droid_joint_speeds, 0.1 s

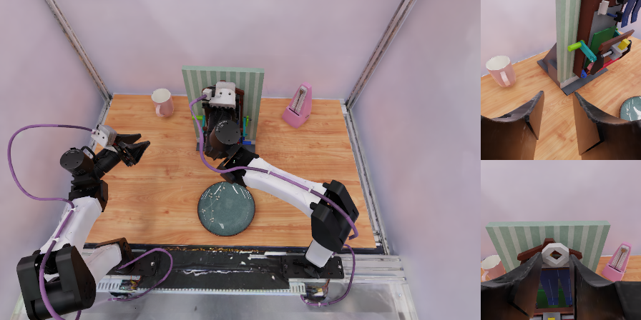R joints 55 98 81 40 56 -18, 392 -10 404, 97 -6 22, -6 -100 -1, 34. L joints 15 60 28 37 52 -3, 332 253 255, 80 -60 4, -60 -80 -1, 38. Camera -120 -49 917, 50 -1 -86, 1 -100 2

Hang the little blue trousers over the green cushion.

[-0.06, 0.08, 0.10, -0.04, -0.07, 0.03, 1.00, 0.00, 0.00, 0.00, 0.00, 0.00, 0.00, 0.56]
